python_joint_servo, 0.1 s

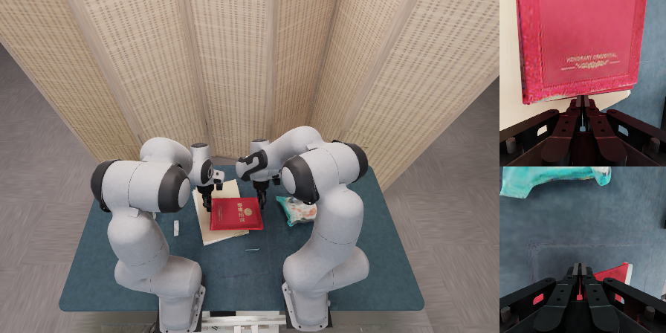R joints 7 18 13 -135 5 123 55, 344 -91 78, -50 -4 -86, -86 -12 50, 1. L joints -10 9 -1 -145 -8 130 39, 342 158 79, -41 -3 -91, -91 -1 41, 1. Camera -170 -10 1159, 57 -2 -82, -3 -100 1
right.servo_j([0.128, 0.315, 0.227, -2.355, 0.084, 2.151, 0.954])
right.gripper.move(0.001)
left.servo_j([-0.183, 0.151, -0.025, -2.533, -0.141, 2.277, 0.677])
left.gripper.move(0.001)

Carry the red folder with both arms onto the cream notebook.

right.servo_j([0.160, 0.382, 0.248, -2.250, 0.104, 2.123, 1.000])
right.gripper.move(0.000)
left.servo_j([-0.153, 0.184, 0.000, -2.489, -0.127, 2.258, 0.721])
left.gripper.move(0.000)
